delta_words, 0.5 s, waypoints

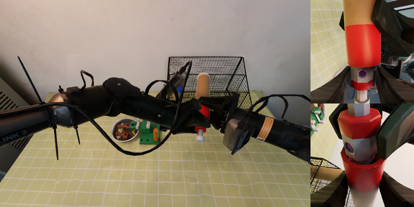R 131 286 255, -76 16 63, -17 -98 4, 41. L 108 286 190, 88 47 -3, 46 -87 -17, 32. Camera 548, -2 73 69, 100 2 0

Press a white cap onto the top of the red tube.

R left 1 tipaway 0 close 41 L left 50 up 20 away 30 tipaway 14 cw 4 tipleft 6 open 8
